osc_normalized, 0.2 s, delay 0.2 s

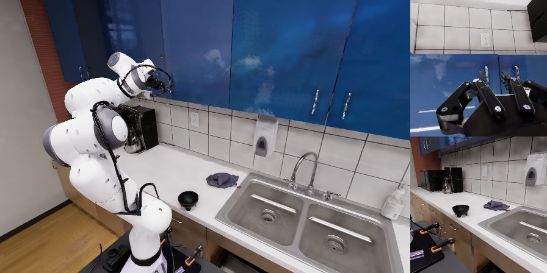R 492 325 660, 86 12 -50, -13 99 1, 40. Camera -357 -499 880, 78 48 -41, 53 -85 0

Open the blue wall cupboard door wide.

[0.160, 0.019, -0.008, 0.000, 0.000, 0.000, 0.10]
